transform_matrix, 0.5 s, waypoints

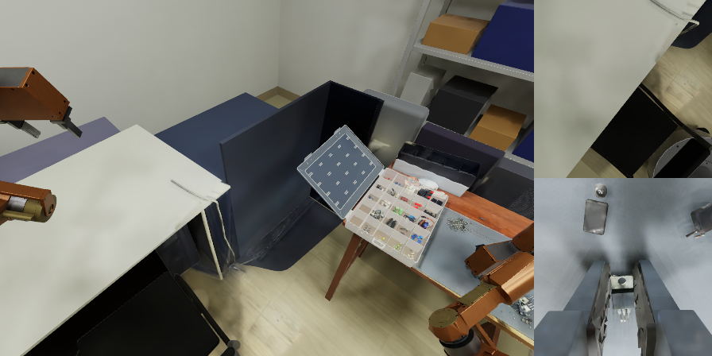R 485 -613 9, 1 0 -100, 20 -98 0, 9. L 606 457 408, 34 -2 -94, -1 -100 2, 84. Base. Camera 163 -3 728, 70 1 -72, 1 -100 0
right matrix: 0.979 0.203 0.014 0.485 0.203 -0.979 0.001 -0.613 0.014 0.002 -1.000 0.009; gripper: 0.009
left matrix: 0.941 -0.012 0.338 0.606 -0.005 -1.000 -0.021 0.457 0.338 0.019 -0.941 0.408; gripper: 0.084
base: 0.000 0.000 0.000

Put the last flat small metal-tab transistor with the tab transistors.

right matrix: 0.979 0.204 0.003 0.485 0.204 -0.979 0.000 -0.603 0.003 0.001 -1.000 0.044; gripper: 0.005
left matrix: 0.941 -0.011 0.337 0.606 -0.004 -1.000 -0.022 0.457 0.337 0.020 -0.941 0.407
